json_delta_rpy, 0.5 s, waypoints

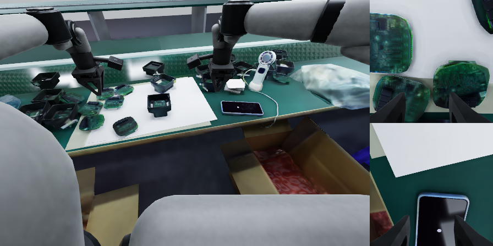R 540 -52 121, 0 0 -100, 100 -1 0, 34. L 523 373 119, 0 0 -100, -98 -18 0, 34. Base. Camera 63 62 418, 70 1 -72, 0 -100 -1

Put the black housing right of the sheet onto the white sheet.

{"right": {"position": {"x": 0.0, "y": -0.2, "z": -0.2}, "rotation": {"roll": 0.0, "pitch": 0.0, "yaw": -0.1}}, "left": {"position": {"x": 0.0, "y": -0.3, "z": 0.0}, "grip": 0.38}, "base": {"forward": 24.3, "left": -2.2, "turn_left": 0.0}}
